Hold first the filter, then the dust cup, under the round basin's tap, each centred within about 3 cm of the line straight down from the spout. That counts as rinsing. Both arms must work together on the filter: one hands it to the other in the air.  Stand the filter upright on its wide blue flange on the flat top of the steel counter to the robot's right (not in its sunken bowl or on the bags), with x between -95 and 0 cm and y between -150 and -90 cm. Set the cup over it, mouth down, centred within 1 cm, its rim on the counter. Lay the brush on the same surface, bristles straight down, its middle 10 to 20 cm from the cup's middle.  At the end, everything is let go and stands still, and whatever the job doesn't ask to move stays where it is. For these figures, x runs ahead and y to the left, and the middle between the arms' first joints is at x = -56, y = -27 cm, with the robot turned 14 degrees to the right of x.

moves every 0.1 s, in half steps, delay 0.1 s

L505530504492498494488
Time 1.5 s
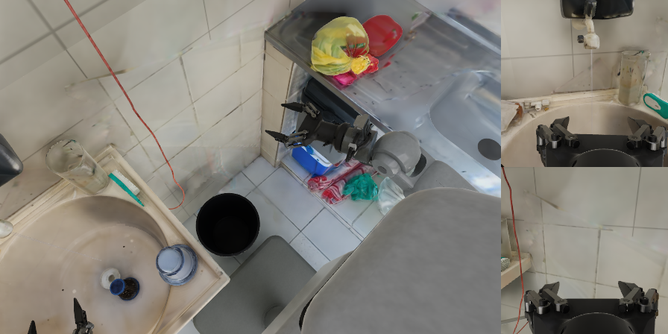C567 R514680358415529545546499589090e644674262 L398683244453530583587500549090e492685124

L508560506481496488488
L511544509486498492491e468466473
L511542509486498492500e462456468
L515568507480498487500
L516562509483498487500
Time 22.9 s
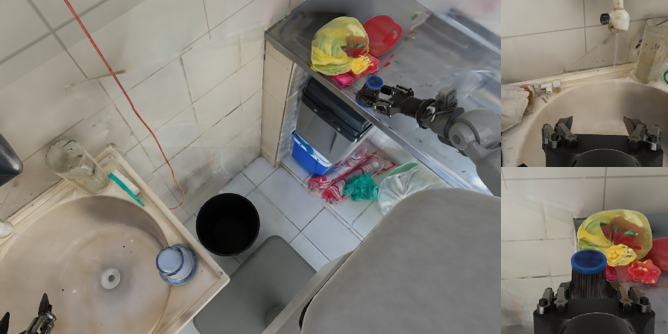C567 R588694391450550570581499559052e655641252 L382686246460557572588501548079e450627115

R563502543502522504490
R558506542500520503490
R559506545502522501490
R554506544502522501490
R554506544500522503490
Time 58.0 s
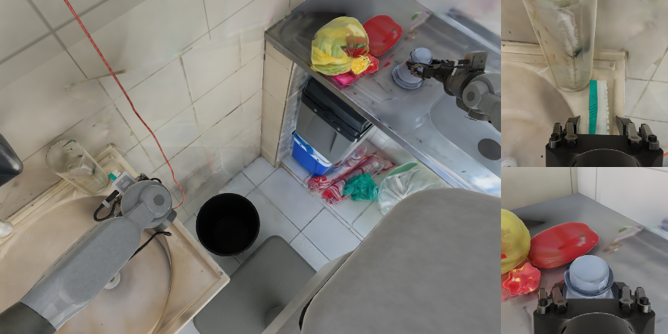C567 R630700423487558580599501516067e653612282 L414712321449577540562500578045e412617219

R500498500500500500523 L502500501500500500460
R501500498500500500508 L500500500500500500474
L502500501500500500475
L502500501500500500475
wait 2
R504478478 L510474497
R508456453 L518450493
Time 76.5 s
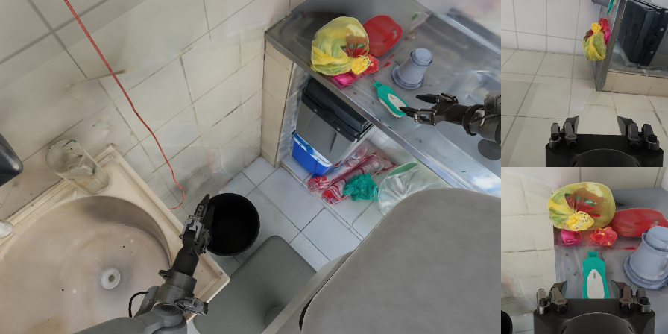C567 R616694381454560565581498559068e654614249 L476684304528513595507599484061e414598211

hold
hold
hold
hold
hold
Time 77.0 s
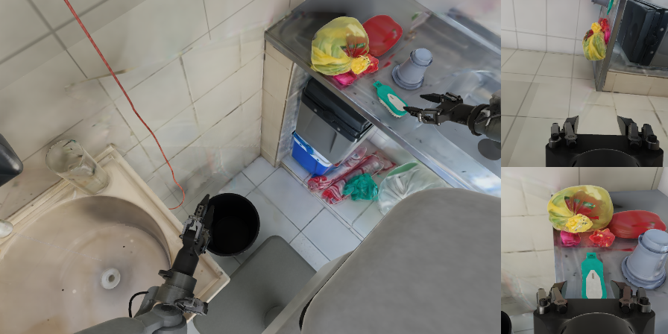C567 R616694381454560565581498558068e653612247 L476684304528513595507599484061e414598211

hold
hold
hold
hold
hold
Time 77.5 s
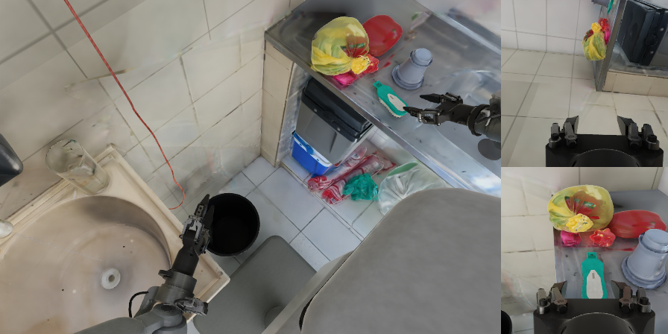C567 R616694381454561565581499559068e653612247 L476684304528513595507599484061e414598211

hold
hold
hold
hold
hold
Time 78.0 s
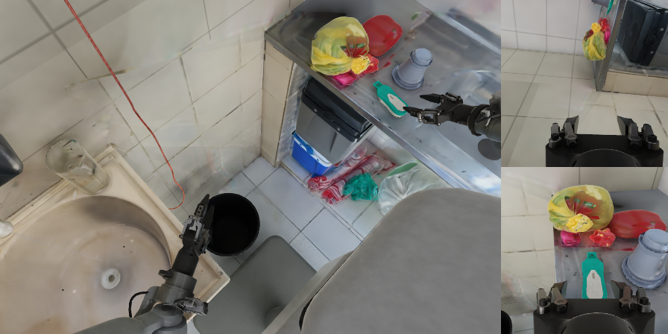C567 R616694381454561565581499559068e653612247 L476684304528513595507599484061e414598211

done
